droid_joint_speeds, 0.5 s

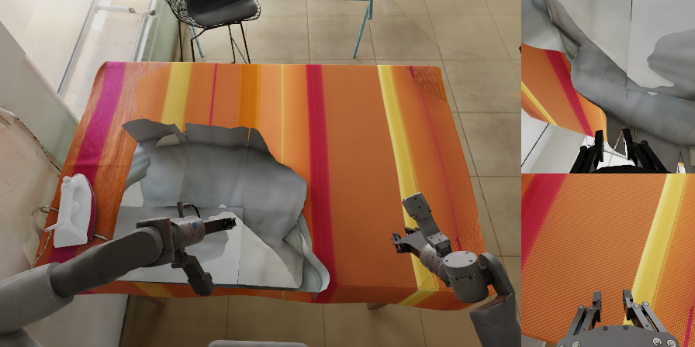R joints 63 98 -55 -116 83 60 5, 430 -391 130, 60 10 -80, 36 -92 16, 26. L joints -118 48 93 -113 -1 -16 -68, 425 51 215, 44 -36 -83, 4 92 -38, 24. Camera 130 -58 1013, 47 3 -88, 2 -100 -3

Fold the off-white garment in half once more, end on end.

[-0.06, 0.00, 0.05, 0.00, 0.00, -0.01, 0.00, 0.65, 0.00, 0.00, 0.00, 0.00, 0.00, 0.00, 0.00, 0.66]
